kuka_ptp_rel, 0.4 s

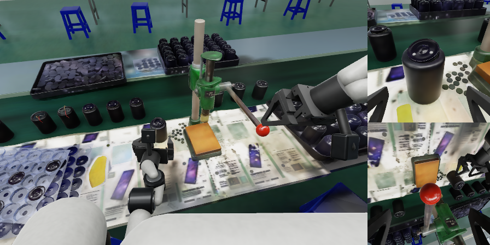R joints -81 91 -75 -132 -61 -49 -12, 351 -158 292, 28 41 -87, -30 89 33, 89. L joints 42 9 -4 -134 -6 12 -5, 486 156 69, 98 -7 -18, -7 -100 1, 89. Torso joints 599. Base. Camera 65 60 583, 70 0 -72, 0 -100 0

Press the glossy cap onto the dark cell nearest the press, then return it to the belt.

R: GRIP(90.0)
L: PTP_REL {A1 -5.48, A2 -2.44, A3 -0.22, A4 5.64, A5 -0.64, A6 0.26, A7 0.38}
L: GRIP(90.0)
